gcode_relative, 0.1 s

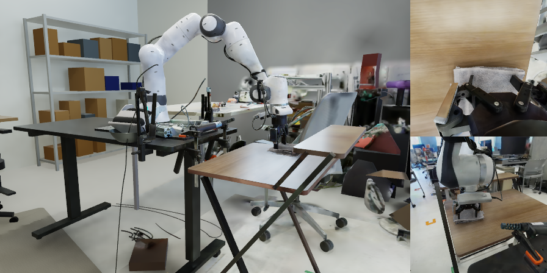R 600 244 14, 4 9 -100, 2 100 9, 89. Camera 1121 -1170 320, -56 81 -17, 82 57 0

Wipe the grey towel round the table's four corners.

G91 G1 X-9.4 Y-0.7 Z0.4 A-0.2 B0.2 C0.0 S88.8
